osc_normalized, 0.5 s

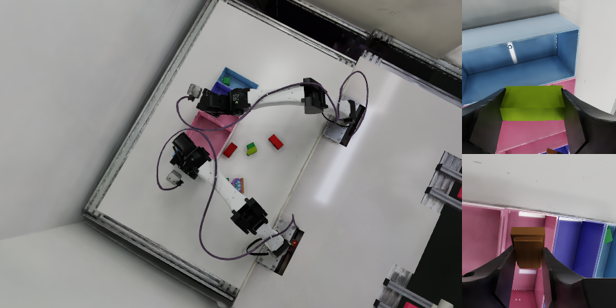R 514 -59 123, 64 -3 -77, 11 -99 13, 31. L 484 156 118, 29 18 -94, 96 -11 28, 63. Camera 276 203 1336, 6 -10 -99, -88 -48 0

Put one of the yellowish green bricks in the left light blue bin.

[0.001, -0.014, -0.006, -0.013, 0.005, -0.005, 0.57, 0.053, 0.048, -0.031, 0.104, 0.047, 0.056, -0.17]
